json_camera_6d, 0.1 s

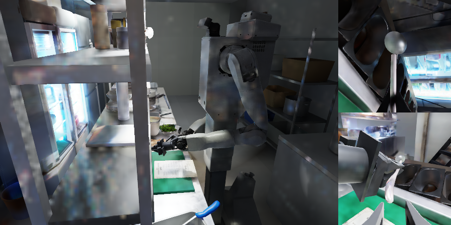R -7 207 1412, -76 16 -63, -65 -26 71, 23. L -120 238 1333, -95 19 23, -21 -97 -9, 7. Camera 856, 0 -94 -34
{"right": {"position": [-0.007, 0.207, 1.412], "rotation": [0.054, -0.953, -0.299, -0.649, -0.261, 0.714], "gripper": 0.023}, "left": {"position": [-0.120, 0.238, 1.333], "rotation": [-0.212, 0.133, -0.968, -0.212, -0.973, -0.088], "gripper": 0.007}}

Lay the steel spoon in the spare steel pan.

{"right": {"position": [0.000, 0.206, 1.429], "rotation": [0.043, -0.950, -0.309, -0.650, -0.261, 0.713], "gripper": 0.016}, "left": {"position": [-0.121, 0.246, 1.304], "rotation": [-0.210, 0.092, -0.973, -0.225, -0.973, -0.043], "gripper": 0.000}}
